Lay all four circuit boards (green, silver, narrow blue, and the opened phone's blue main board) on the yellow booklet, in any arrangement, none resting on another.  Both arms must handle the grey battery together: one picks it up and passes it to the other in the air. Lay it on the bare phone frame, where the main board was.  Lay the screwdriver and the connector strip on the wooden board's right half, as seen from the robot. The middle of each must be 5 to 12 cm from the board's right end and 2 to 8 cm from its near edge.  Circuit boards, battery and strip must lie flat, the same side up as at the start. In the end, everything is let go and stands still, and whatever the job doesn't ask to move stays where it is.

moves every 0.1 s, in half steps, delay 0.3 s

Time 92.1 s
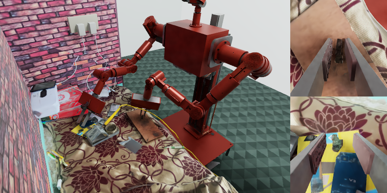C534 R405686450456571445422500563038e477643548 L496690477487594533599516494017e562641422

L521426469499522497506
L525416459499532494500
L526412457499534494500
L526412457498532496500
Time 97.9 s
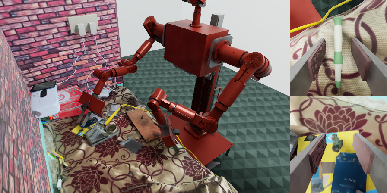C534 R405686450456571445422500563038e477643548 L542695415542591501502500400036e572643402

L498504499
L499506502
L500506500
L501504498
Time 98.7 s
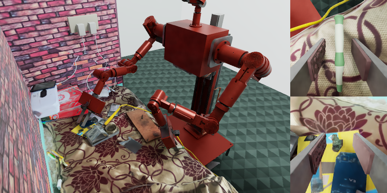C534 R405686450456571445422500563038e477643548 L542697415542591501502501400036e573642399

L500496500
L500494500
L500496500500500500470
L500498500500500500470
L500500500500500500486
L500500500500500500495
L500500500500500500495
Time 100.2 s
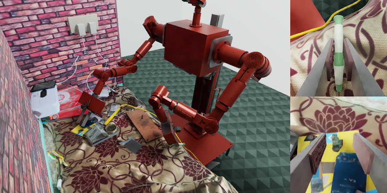C534 R405686450456571445422500563038e477643548 L543690417541591502505500400012e572641400

hold
hold
L497498515e494500508
L489488553505496503490e488502525
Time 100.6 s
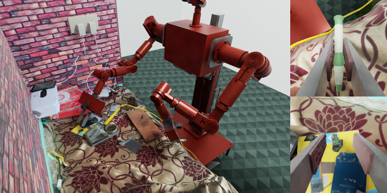C534 R405686450456571445422500563038e477643548 L545688419542591504506501400012e572642400

L481474596513494506490e479506546
L481460627516492508490e472506563
L486448642519492508490e471504572
L492440637519494508490e472498573
L496438623517494507490e476496568
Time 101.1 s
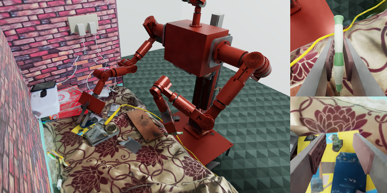C534 R405686450456571445422500563038e477643548 L541684433538592510511507401012e568641406

L501446595515494503490e482494555
L504466555511496502490e489496534
L503488521e497500512
L502498504
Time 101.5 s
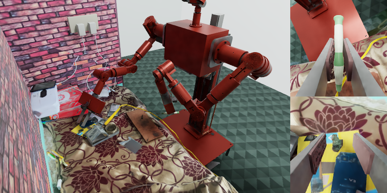C534 R405686450456571445422500563038e477643548 L540671461532592524516520403012e563641420

hold
hold
hold
L495502504498496499490e498498499
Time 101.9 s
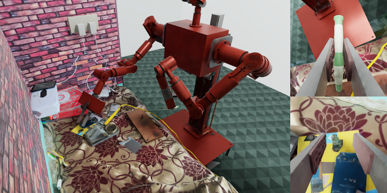C534 R405686450456571445422500563038e477643548 L540668466531591527517523404012e562641424

L484506513498484499490e497496498
L468512526498470499490e498498496
L451520537498456496490e496496495
L437526540498446496490e496494492
L423530539498438496490e495494489
L413532536498432496490e494492491
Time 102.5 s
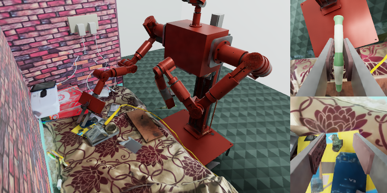C534 R405686450456571445422500563038e477643548 L536670471528590532534522408012e562641424

L406534528499430497490e494492491
L401536522500432500490e495492489
L402534513500436500490e494490491
L407530505503440502490e494492491
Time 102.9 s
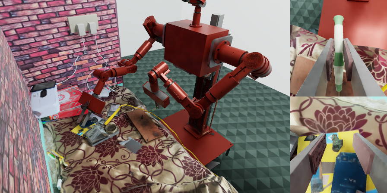C534 R405686450456571445422500563038e477643548 L518677480513590541574519436012e561639422

L417526497503448502490e497494491
L431520495503460502490e496494495
L448512494503470502490e498496496
L470506494502482501490e498498496
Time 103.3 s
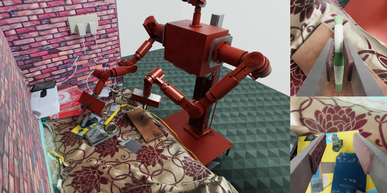C534 R405686450456571445422500563038e477643548 L498684482492590543596519478012e560638420

L489502498502494501490e499500497
hold
hold
hold
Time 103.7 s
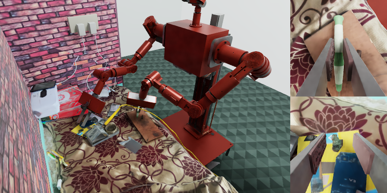C534 R405686450456571445422500563038e477643548 L488687481483589543598520497012e559637419

hold
L498512506
L498522511
L497514508
L499510504
L500512500
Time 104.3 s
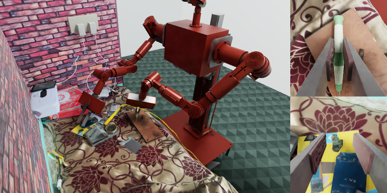C534 R405686450456571445422500563038e477643548 L487688481482589542598520498012e559637419

L500508500500498500514
L500502500498498499507e503506509
hold
hold
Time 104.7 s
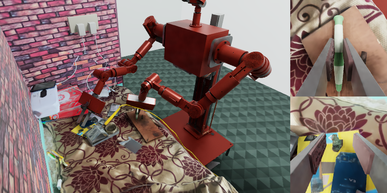C534 R405686450456571445422500563038e477643548 L487691482482589542598521498015e559638420

hold
hold
hold
L500486500
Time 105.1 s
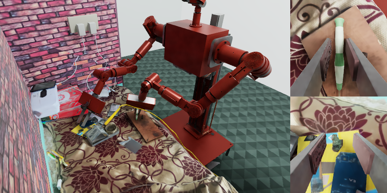C534 R405686450456571445422500563038e477643548 L487691482482589542598520499020e560638421

L500470500
L511454495500496500509
L521440490501490498509
L531426482501478496500
L540418476499470494500
L545414477497468493500
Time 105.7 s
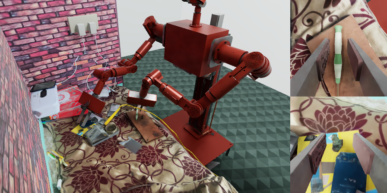C534 R405686450456571445422500563038e477643548 L489684482482589542598520501027e559637421

L543412479499468494500
L523452487499484497500
L505490496e495490489
Le498492489
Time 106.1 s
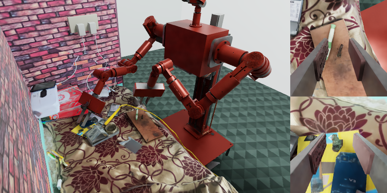C534 R405686450456571445422500563038e477643548 L498666477478590536596514523028e559637419

hold
hold
hold
L500498478499490497500e502500494
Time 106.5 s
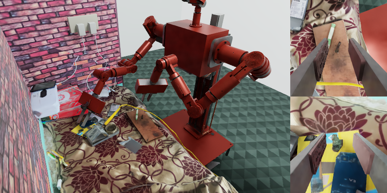C534 R405686450456571445422500563038e477643548 L500662476477591535595514527028e558635418

L504494423500468490500e510504478
L513492366500446483500e519508462
L523490341499436480500e523508455
L529490353500442483500e522506460
L523492405501462488500e516504472
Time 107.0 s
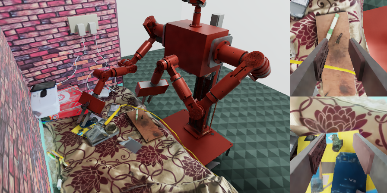C534 R405686450456571445422500563038e477643548 L501661465476592531590508543028e560636415

L510496463501484496500e505500489
L502500494
hold
hold
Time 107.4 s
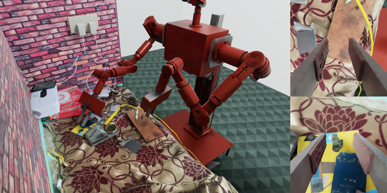C534 R405686450456571445422500563038e477643548 L506659439477595522569500572028e564637408

hold
L505500479498490499500e503500495
L517498425496462492500e512502482
L537498370495434487500e520504470
L556496349493422486500e526506465
L562492366493426488500e525504466
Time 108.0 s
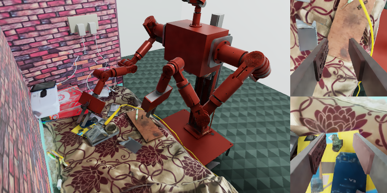C534 R405686450456571445422500563038e477643548 L507659435477595520563499578028e565638406

L545494415497452493500e517502478
L517498468498482499500e508502491
L503500495
hold
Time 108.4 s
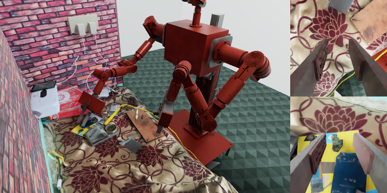C534 R405686450456571445422500563038e477643548 L517658407480598504515499599028e569638400

hold
hold
R503498499e499498497
R511492502503498499500e502498497
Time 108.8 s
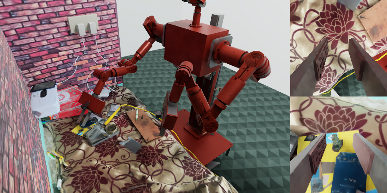C534 R405686450456571445422500563038e477643548 L519658404480598502510500599028e570639399

R517484507508494498500e504498493
R524476514511492498500e508498491
R533470520511492498500e514500490
R535466526512494496500e515500488
R537464537515494496500e516500487
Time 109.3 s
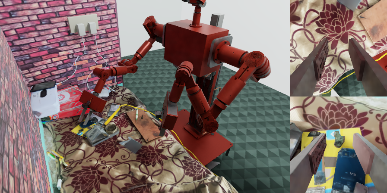C534 R408684452458573447420498560038e478643548 L519658404480598502510500599028e570639399

R541460547515494496500e518500488
R545462555514494493500e519500486
R546464560516496491500e519498486
R549466567514498490500e519498486
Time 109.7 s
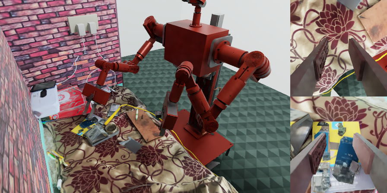C534 R416676459462579452417494555038e481643545 L519658404480598502510500599028e570639399

R551472568512498489500e521500487
R551476568512500486500e518498488
R550478562510500485500e515496488
R548482554508500488500e513498492
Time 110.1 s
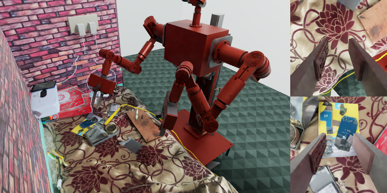C534 R426668473469587460415494552038e485643542 L519658404480598502510500599028e570639399

R542488545505502489500e512500493
R531492533504500491500e509500494
R518496517e505498496
R507498504e503500499
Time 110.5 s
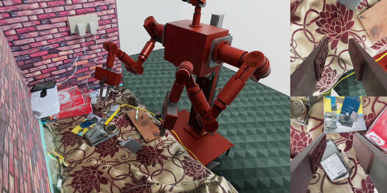C534 R437664486478592467414498552038e488642540 L519658404480598502510500599028e570639399

hold
hold
hold
hold
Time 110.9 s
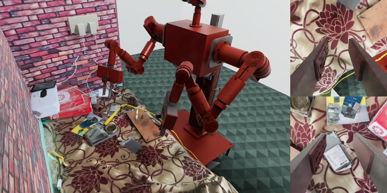C534 R440663489481593468414500552038e489642540 L519658404479598502510500599028e570639399

hold
hold
hold
hold
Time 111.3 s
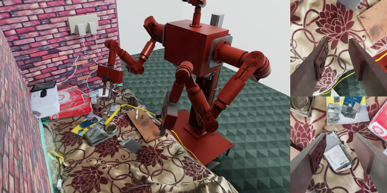C534 R440663489481593468414500552038e489642540 L519658404479598502510500599028e570639399

hold
hold
hold
hold
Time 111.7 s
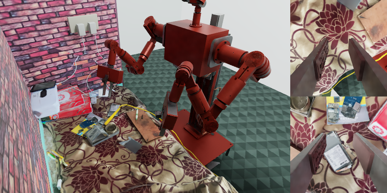C534 R440663489481593468414500552038e489642540 L519658404479598502510500599028e570639399

hold
hold
hold
hold
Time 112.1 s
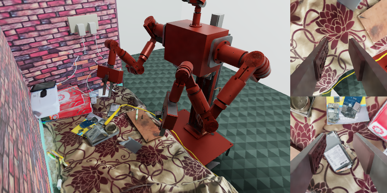C534 R440663489481593468414500552038e489642540 L519658404479598502510500599028e570639399

done
